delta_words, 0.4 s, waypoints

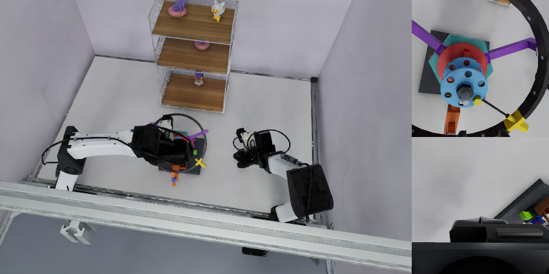R 128 1138 636, -55 71 44, -82 -35 -46, 0. L -93 938 557, 21 77 60, 97 -24 -4, 23. Camera 1202, 1 84 54, 100 -1 0

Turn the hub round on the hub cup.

R right 0 tipaway 0 L left 11 down 9 away 8 tipnear 7 ccw 15 tipright 5 open 1
